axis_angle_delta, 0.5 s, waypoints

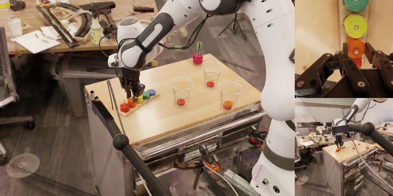R 598 238 49, -1 0 -100, -93 -35 1, 36. Camera -492 669 913, 73 -34 -59, -42 -91 0

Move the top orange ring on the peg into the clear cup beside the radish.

position: -0.5 -0.2 4.3; rotation: -0.10 0.96 -0.28 1.7; gripper: 2.6
